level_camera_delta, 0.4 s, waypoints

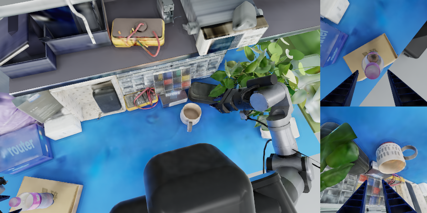R 244 854 383, -39 88 27, -58 -1 -82, 32. L -484 741 -32, 21 94 27, 80 0 -60, 62. Camera 1021, 0 92 39, 100 0 0

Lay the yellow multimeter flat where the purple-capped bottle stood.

R500500500500500500501 L495451493500500500501
